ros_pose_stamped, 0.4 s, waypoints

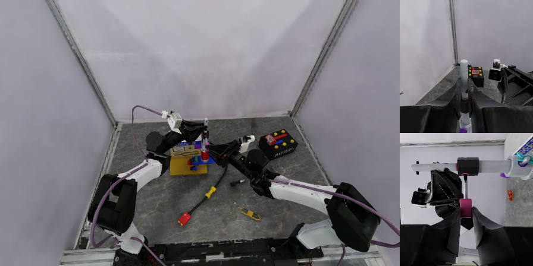R 321 12 284, 74 67 3, 1 4 -100, 19. L 391 37 345, 36 -86 35, -92 -39 -2, 12. Camera -123 67 893, 65 -2 -76, -5 -100 -2
right_pose: {position: {x: 0.3209, y: 0.0124, z: 0.2837}, orientation: {x: -0.632, y: 0.290, z: -0.282, w: 0.661}}
right_gripper: {position: 0.0193}
left_pose: {position: {x: 0.3915, y: 0.0371, z: 0.3451}, orientation: {x: 0.471, y: -0.319, z: 0.688, w: 0.450}}
left_gripper: {position: 0.0121}

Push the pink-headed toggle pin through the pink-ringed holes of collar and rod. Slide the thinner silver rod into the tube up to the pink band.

right_pose: {position: {x: 0.3289, y: 0.0119, z: 0.2846}, orientation: {x: -0.630, y: 0.294, z: -0.286, w: 0.660}}
right_gripper: {position: 0.0000}
left_pose: {position: {x: 0.3907, y: 0.0367, z: 0.3453}, orientation: {x: 0.468, y: -0.326, z: 0.684, w: 0.454}}
left_gripper: {position: 0.0000}
